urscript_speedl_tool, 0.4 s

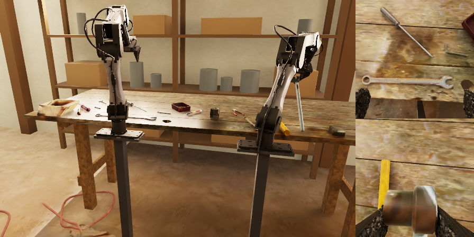R 630 230 1369, -2 82 57, 99 10 -11, 45. L -253 127 1344, 9 89 45, 98 0 -18, 94. Camera 435, 0 32 95, 100 0 0

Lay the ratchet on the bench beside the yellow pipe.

speedl(in_tool([-0.030, 0.004, 0.180, -0.02, -0.17, 0.00]), a=5) # right
rq_move(255) # right
speedl(in_tool([0.000, 0.000, 0.000, 0.00, 0.00, 0.00]), a=5) # left
rq_move(0) # left
